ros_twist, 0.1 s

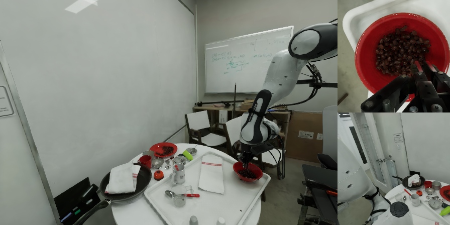R 428 -283 98, 1 -1 -100, 59 81 0, 6. Camera 405 559 647, 54 -81 -25, -84 -54 -6

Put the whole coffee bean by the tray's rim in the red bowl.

twist: {linear: {x: -0.011, y: -0.033, z: -0.123}, angular: {x: 0.00, y: 0.00, z: 0.00}}
gripper: {position: 0.000}
